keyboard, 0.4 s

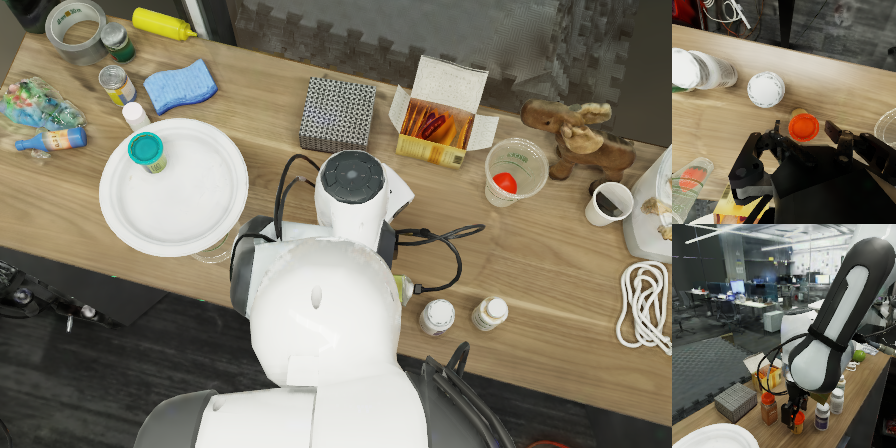R 17 1033 269, 0 100 0, -100 0 9, 74. Camera 1082, 0 96 30, 100 0 0

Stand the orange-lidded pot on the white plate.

> x43
